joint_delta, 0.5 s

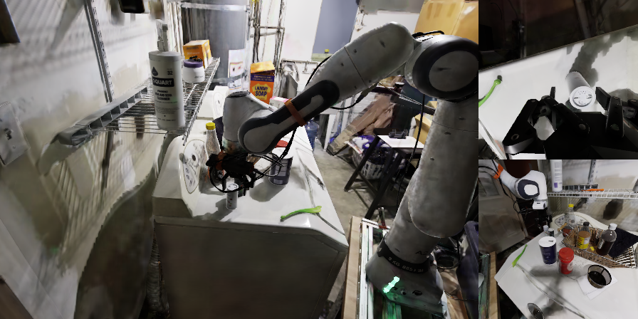R joints -9 7 13 -126 -2 131 91, 541 45 73, -2 1 -100, 99 11 -2, 70. Camera 267 662 621, 33 -78 -53, -90 -42 6

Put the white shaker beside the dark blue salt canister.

R506509495504489516504446
